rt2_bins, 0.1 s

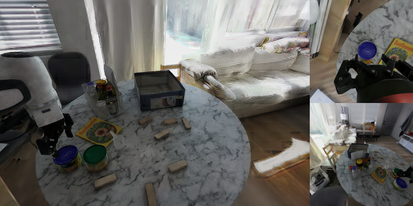R 336 -21 102, -1 -1 -100, 86 51 -2, 89. Camera 219 -513 566, 67 47 -57, 57 -82 1

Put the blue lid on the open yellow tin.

0 128 128 128 128 128 128 0
